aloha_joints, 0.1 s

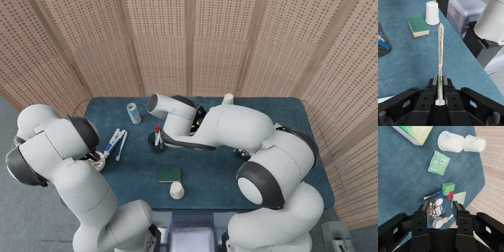R joints -8 9 49 -120 -47 105 -32, 483 -39 256, 26 -59 -76, 68 -44 58, 36. L joints 30 21 15 -118 -20 91 119, 331 472 150, -29 -68 -67, -94 35 6, 7. Camera -98 -4 1145, 53 3 -85, 4 -100 -1
[0.517, 0.363, 0.265, -2.052, -0.356, 1.589, 2.084, 0.08, -0.135, 0.160, 0.849, -2.103, -0.821, 1.837, -0.565, 0.43]

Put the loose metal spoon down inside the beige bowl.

[0.545, 0.475, 0.245, -1.923, -0.333, 1.482, 2.209, 0.00, -0.135, 0.160, 0.849, -2.103, -0.821, 1.837, -0.565, 0.42]
